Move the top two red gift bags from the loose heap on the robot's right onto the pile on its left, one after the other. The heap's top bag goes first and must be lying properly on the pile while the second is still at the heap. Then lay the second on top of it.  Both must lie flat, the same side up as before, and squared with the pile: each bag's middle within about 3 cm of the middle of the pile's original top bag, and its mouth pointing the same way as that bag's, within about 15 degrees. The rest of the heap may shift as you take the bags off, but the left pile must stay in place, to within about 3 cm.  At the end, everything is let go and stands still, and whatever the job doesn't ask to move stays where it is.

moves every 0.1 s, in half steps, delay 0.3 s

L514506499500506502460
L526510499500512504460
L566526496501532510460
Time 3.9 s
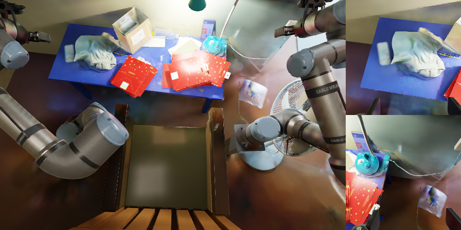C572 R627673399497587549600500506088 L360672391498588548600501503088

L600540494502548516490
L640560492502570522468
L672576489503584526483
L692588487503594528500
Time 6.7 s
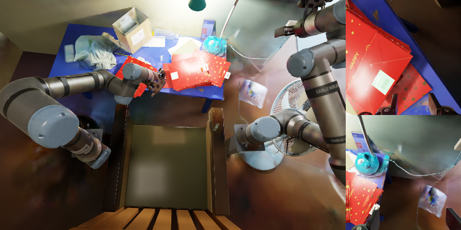C572 R627673399497587549600500506088 L490752383539587529438548438044

L504500500
hold
hold
hold
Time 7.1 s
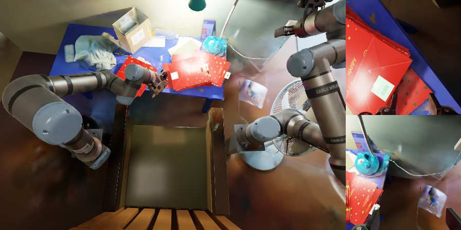C572 R627673399497587549600500506088 L492753383539587529436548440044

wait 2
L508508497
L516516496
L535536491
L551552487
L565568486
L575576485502500498500
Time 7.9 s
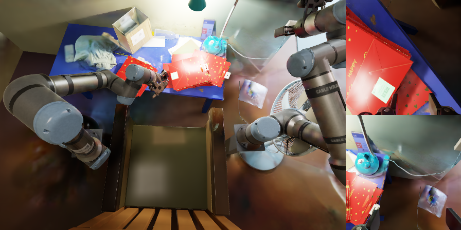C572 R627673399497587549600500506088 L493754382540587528436549441044

L569576487
L563572490
L548560495
L534550499
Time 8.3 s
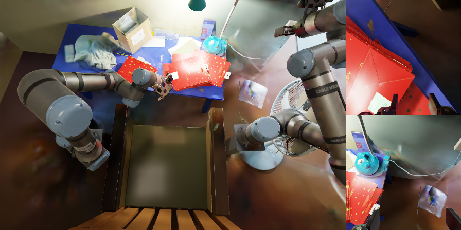C572 R627673399497587549600500506088 L500761381540587529436549441044

L520534502
L510524503
L496516500
L486512497
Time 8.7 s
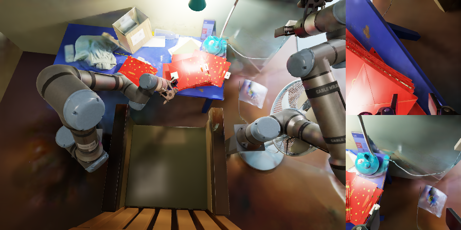C572 R627673399497587549600500506088 L507768380541587529436550441044

L476510496
L465512493
L469508495
L478506496
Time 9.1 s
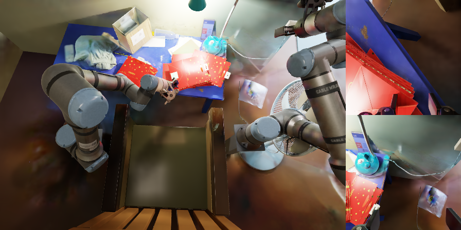C572 R627673399497587549600500506088 L507770380541586529436550441044

L486504497
L492502499
L494502499
L496500500
